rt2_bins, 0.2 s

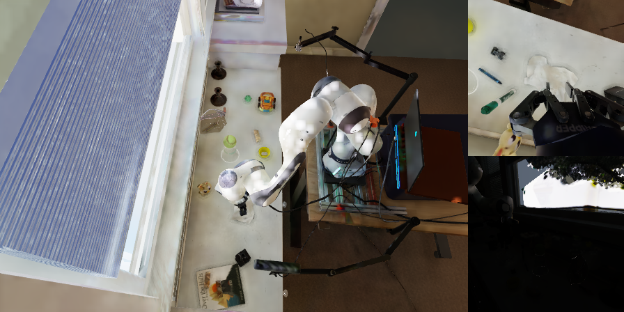R 467 305 84, -18 -5 -98, -28 96 0, 43. Camera 473 728 1394, 4 -46 -89, -100 -7 0

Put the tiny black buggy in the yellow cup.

0 121 109 126 130 123 157 130
